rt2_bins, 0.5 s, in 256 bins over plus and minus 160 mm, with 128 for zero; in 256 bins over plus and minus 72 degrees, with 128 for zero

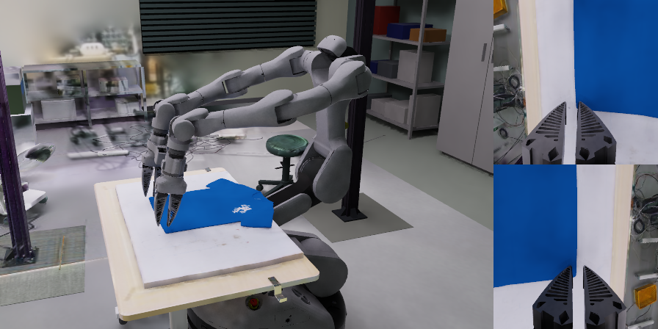R 702 -129 54, 23 0 -97, 97 1 23, 26. L 703 147 58, 23 1 -97, -97 0 -23, 28. Camera 961 1686 828, -32 -88 -34, -94 34 0

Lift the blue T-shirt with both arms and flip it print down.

0 128 128 128 128 128 128 197 128 128 128 128 128 128 193
